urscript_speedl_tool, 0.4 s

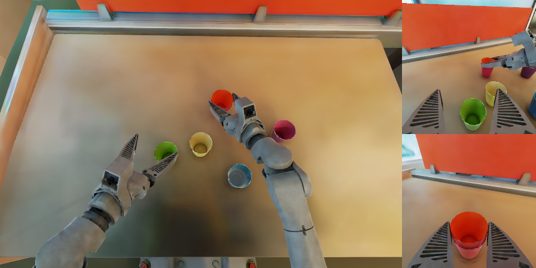R 98 703 395, -31 50 81, 93 0 36, 82. L -113 619 195, 35 50 79, 92 0 -40, 119. Base. Camera 803, 3 93 36, 100 -3 0

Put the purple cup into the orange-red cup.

speedl(in_tool([0.054, 0.009, -0.045, 0.00, 0.00, -0.02]), a=5) # right
rq_move(33) # right
speedl(in_tool([0.000, 0.000, 0.000, 0.00, 0.00, 0.00]), a=5) # left
rq_move(3) # left
set_base([0.000, 0.000, 0.000])
